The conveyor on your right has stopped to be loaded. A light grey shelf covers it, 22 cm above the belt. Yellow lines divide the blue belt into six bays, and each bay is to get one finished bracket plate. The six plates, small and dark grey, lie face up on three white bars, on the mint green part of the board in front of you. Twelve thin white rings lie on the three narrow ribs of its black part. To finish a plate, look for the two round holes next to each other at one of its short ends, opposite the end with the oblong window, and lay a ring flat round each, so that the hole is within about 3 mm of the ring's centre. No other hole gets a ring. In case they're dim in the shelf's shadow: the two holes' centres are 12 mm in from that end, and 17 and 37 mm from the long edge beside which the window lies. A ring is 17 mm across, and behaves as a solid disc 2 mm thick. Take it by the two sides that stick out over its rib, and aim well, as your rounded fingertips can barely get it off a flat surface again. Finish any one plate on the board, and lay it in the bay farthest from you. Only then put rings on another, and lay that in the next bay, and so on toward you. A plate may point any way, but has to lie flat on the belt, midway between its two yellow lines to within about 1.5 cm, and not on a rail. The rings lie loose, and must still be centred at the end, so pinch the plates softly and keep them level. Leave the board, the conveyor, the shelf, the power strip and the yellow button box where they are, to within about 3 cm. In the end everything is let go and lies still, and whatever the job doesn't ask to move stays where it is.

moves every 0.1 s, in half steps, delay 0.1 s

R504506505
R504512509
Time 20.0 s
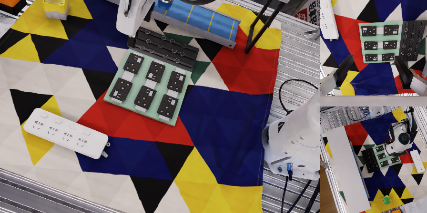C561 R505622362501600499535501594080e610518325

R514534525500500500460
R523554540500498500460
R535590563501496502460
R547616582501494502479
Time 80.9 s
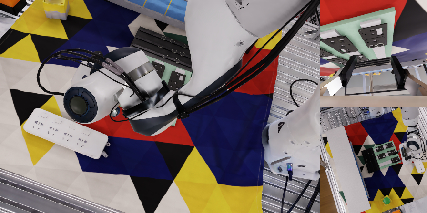C561 R502673359526572565412491546065e566539320

R482522499504474479500
R484522499502482483500
R487522500500488487500
R487524500499492488500
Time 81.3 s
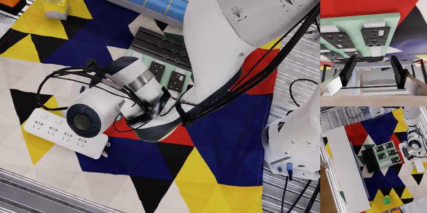C561 R501672359523568570406496535065e565540318

R488524501498494491500
R488524501498496491500
R488526501498496491500
R490524500498496491500
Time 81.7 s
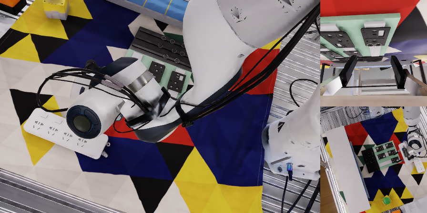C561 R500672359523567571406497533065e565541318

R493520498498498494500
R496512498
R500504497
R503496498
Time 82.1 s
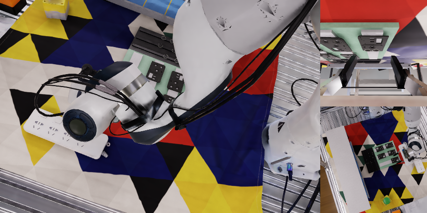C561 R499676359523566571405500531065e562544317

R505492496
R505492496
R506494495
R506494495
R508494497
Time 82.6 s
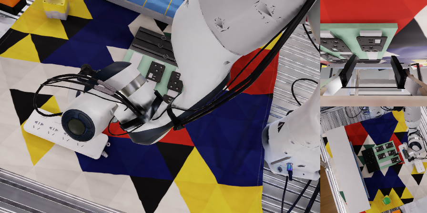C561 R498676359524566571405500531065e562544317

R506494498
R506492498
R504494499
R506496498
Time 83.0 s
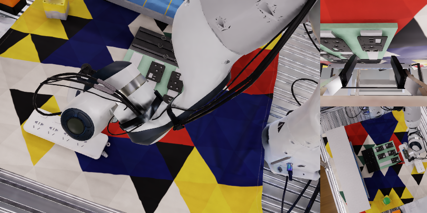C561 R498675359524567570405500532065e562544317

R507498500
R507502500
R504502499
hold
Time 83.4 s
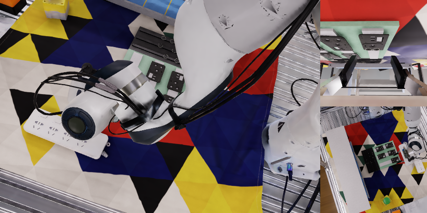C561 R499675359524567570405501532065e563543317

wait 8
R498510504
R500518510
R501528512
R502540513
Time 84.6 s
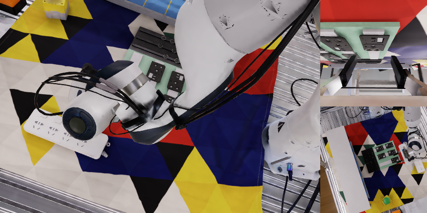C561 R499675359524567570405501532065e563543317

R501544512
R500544510
R497538510
R494530509
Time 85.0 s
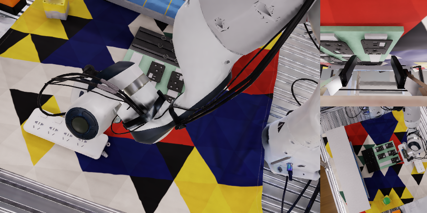C561 R500678359524568569405502532065e562544317

R492522509
R490520510
R490520510
R490520510
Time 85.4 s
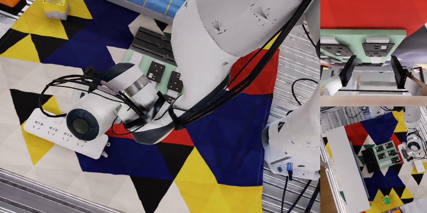C561 R501679359525568569405502532065e561545317

R489518508
R490514507
R494508505
R497500502
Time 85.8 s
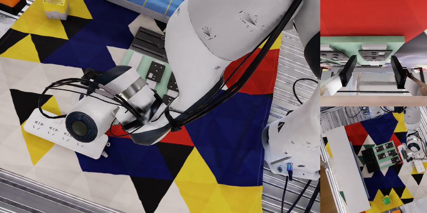C561 R500682360525567570405501533065e559547317

R498496501
R500496500
R500496500
R502496499
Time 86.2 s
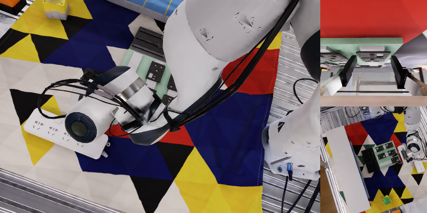C561 R499683360524567570405500532065e559548317

R502496499
R502496499
R502496499
R502496499
R503496498
R503496498
R503496498
R503496498500500500495
R502496499500500500495
R502496499500500500494
R503496500500500500494
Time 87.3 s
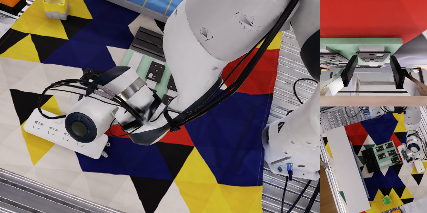C561 R499683360524567570405500532061e559548318

R503496500500500500494
R503496500500500500494
R504496499500500500494
R504498499500500500494
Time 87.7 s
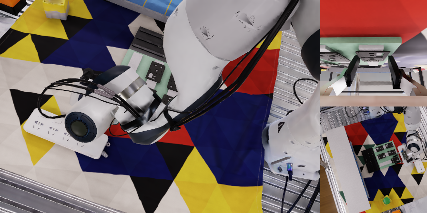C561 R499682360524567570405500532052e559547318

R504498499500500500494
R503500500500500500494
R502500499500500500495
R500500500500500500495
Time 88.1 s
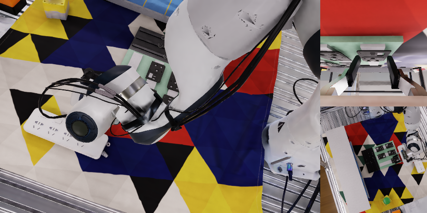C561 R500682360524567570405500532049e559547318

R500500500500500500507
hold
hold
hold
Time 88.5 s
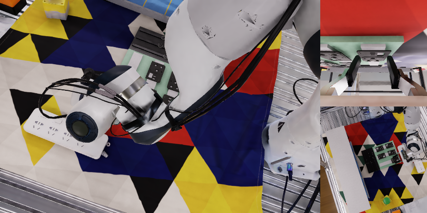C561 R500682360524567570405500532049e560547318

R500496500
R500490500
R501472504
R502454509
R503446538
R507442565
R511452607
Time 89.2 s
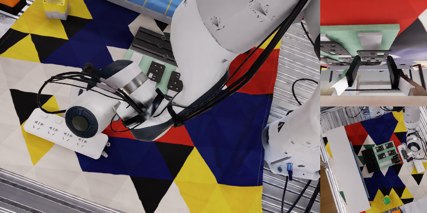C561 R499677362523567570405498532049e562544319

R513466640
R513480660
R512492669
R511496670
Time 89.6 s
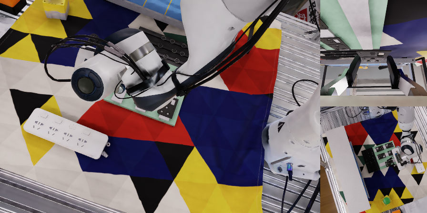C561 R501671382524567571406499533049e565541326

R505496669
R499496668500494497500
R491498670500494497500
R487502672502494496500
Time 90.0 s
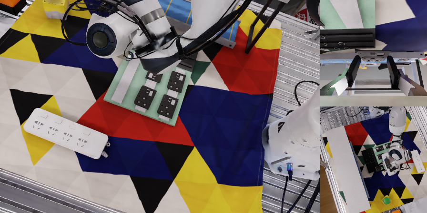C561 R505669407524568570406499533049e566541335

R484508678502494496500
R484514680502494496500
R484518685502496496500
R486524676504496495500
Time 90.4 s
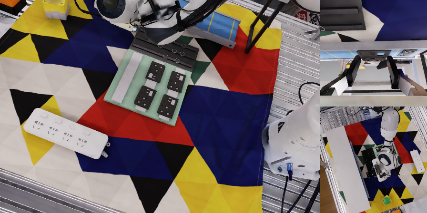C561 R507666431523569569406498533049e566544344

R485528669504496495500
R483536640504494495500
R481540617502494496500
R478546584502496496500
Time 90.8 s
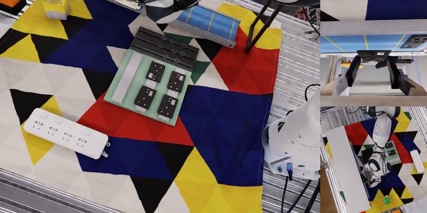C561 R509668454523568570405499533049e565551353

R476548561
R473546538
R472544523
R475538517
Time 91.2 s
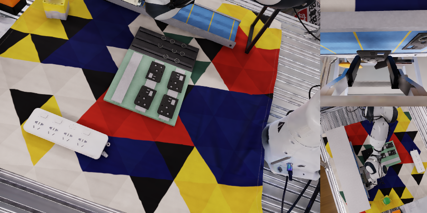C561 R510672461523567570405499532049e563557358

R478534514
R481526514
R481520514
R481516514
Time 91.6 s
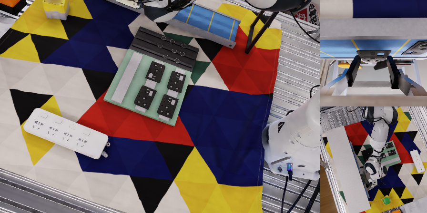C561 R509675461523567570405500532049e562559359

R481516514
R482516513
R487512510
R491506504
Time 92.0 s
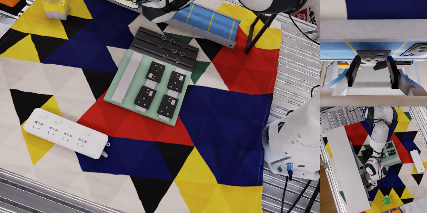C561 R508676463523567570405499531049e561561359

R494500499
R498496497
R502494496
R506494498
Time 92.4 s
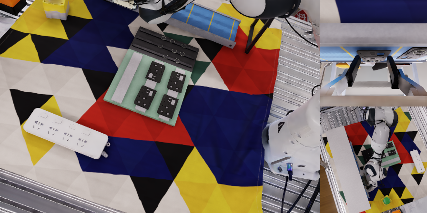C561 R506678463523567571405500531049e560564359

R508494497
R508496497
R506496495
R504496495
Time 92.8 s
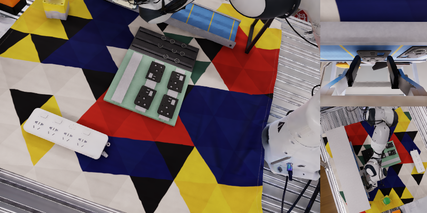C561 R506677464523567571405500531049e560564359

R504496495
R504496495
R504496495497500500522
R506496495497500500522
R505498496500500500513
R504498495
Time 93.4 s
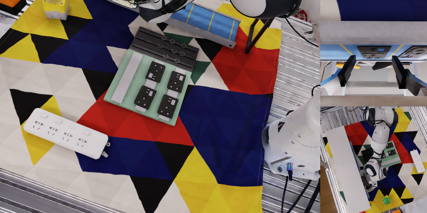C561 R506677464523567571405500531070e560563359

hold
hold
hold
R496492498
